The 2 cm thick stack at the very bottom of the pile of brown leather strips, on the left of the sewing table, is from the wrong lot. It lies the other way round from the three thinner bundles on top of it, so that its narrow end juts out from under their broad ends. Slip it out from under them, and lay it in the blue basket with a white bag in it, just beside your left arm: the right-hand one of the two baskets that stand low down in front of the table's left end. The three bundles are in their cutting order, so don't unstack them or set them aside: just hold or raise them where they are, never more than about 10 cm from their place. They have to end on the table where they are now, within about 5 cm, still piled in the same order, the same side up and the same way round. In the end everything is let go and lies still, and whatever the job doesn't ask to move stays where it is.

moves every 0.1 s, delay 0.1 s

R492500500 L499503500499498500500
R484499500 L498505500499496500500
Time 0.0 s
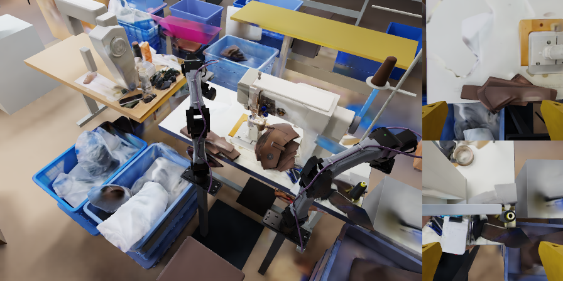C549 R655713405525587543585502448093 L489714508526589538584499445093

R463498499501498499500 L494513501497490499500
R444492499502497497500 L491517501497485499500
R429488500503496496500 L489519501497481499500
R425488501504495496500 L487515501498479500500
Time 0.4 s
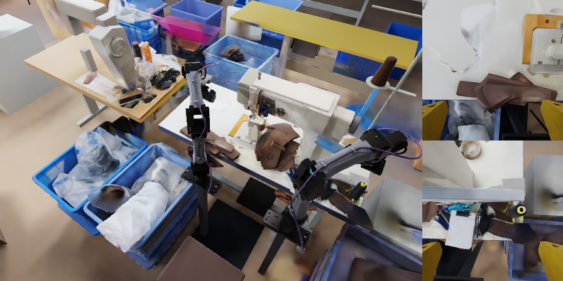C549 R641713405524587544587501451093 L488722508523591533589495454093

R426498504503494499500 L486513501499477500500
R428507505501493502500 L486513502499476500500
R430513509500491503500 L485515501499476500500
R433515510500491503500 L484515502499476500500
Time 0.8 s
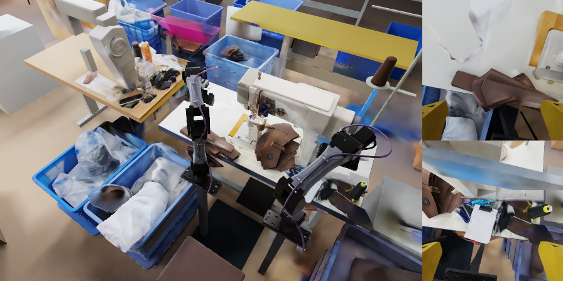C549 R617713409520584551593500464093 L485730508516593532596493473093

R437518513500489502500 L484516502499476500500
R443519517501489501500 L484515503499475501500
R449521523502488499500 L484515502499475501500
R452521528504488499500 L484515502499475501500
